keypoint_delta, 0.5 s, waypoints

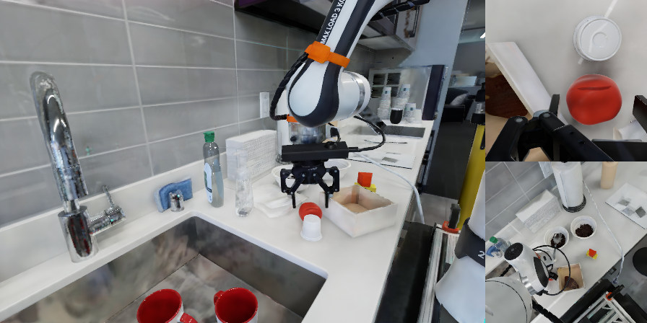R 164 307 540, 7 99 -10, -97 9 21, 72. Camera 353, -1 31 95, 100 4 0

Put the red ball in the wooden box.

R501515498501499499502500500
